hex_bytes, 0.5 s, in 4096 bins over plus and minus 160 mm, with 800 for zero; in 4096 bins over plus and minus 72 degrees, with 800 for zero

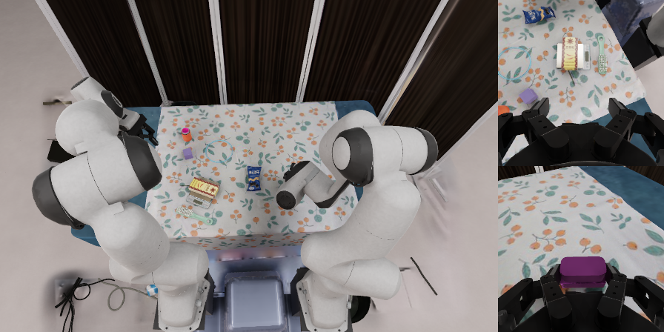R 233 1095 625, 34 67 66, 90 -3 -44, 60. L -375 899 614, 39 91 -15, -37 0 -93, 85. Camera 1137, 0 85 53, 100 0 0

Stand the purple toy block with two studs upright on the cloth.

800800800800800800C52800800800800800800001
